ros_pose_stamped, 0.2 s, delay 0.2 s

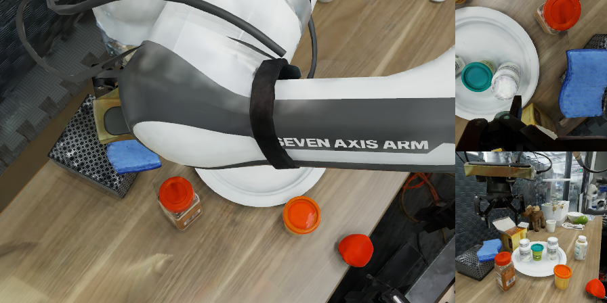R 595 231 157, 0 4 -100, 57 82 3, 83. Camera 361 354 736, 23 -23 -95, -69 -72 0
pose: {position: {x: 0.5946, y: 0.2310, z: 0.1569}, orientation: {x: -0.300, y: -0.954, z: -0.018, w: 0.004}}
gripper: {position: 0.0828}

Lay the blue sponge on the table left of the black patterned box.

pose: {position: {x: 0.6244, y: 0.2648, z: 0.1373}, orientation: {x: -0.333, y: -0.943, z: -0.003, w: 0.003}}
